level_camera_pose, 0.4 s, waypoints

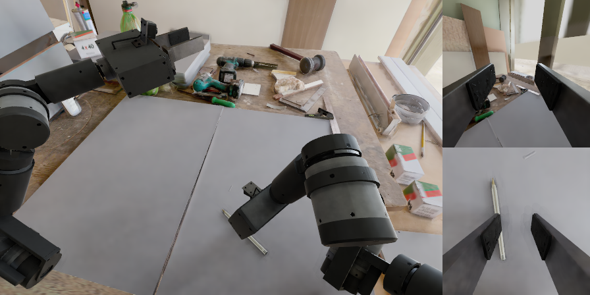R 72 465 221, -16 96 22, 79 -1 62, 38. L -63 159 442, 83 -8 56, 56 0 -83, 50. Base. Head -5 45. Camera 526, 0 73 68, 100 1 0
R518616305484596522579499562038 L484540360583492556556500417050 B500500500 E500500

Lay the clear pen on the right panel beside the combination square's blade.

R512617299484597518574500567038 E500499
